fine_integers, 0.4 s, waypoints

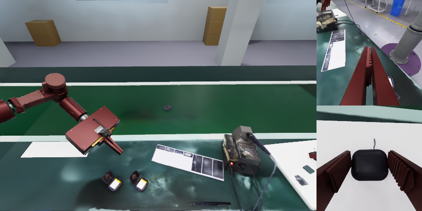R 636 -687 34, 63 11 -77, 17 -99 0, 49. L 564 143 158, -45 -76 -47, -85 52 -2, 0. Base. Camera 255 -1 612, 78 1 -63, 1 -100 0
63634,-68740,3356,-28867,-2428,-10517,4868,56378,14276,15797,10297,-18540,6395,0,0,0,0

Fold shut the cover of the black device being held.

63695,-68602,3244,-28827,-2376,-10524,584,56376,14294,15797,10288,-18543,6397,0,0,0,0
